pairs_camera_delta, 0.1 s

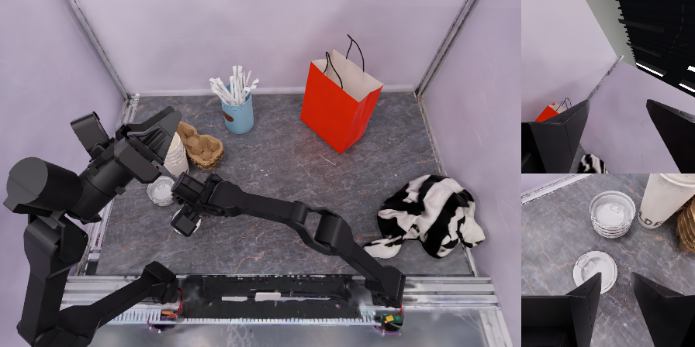R -201 94 960, -46 12 88, 54 -75 38, 35. L -137 -87 489, 69 -72 8, 39 27 -88, 68. Camera 971, -4 -49 -87

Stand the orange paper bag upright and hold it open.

R: position x=+0 y=+0 z=+0 grip=+1 | L: position x=+0 y=+0 z=+0 grip=+1
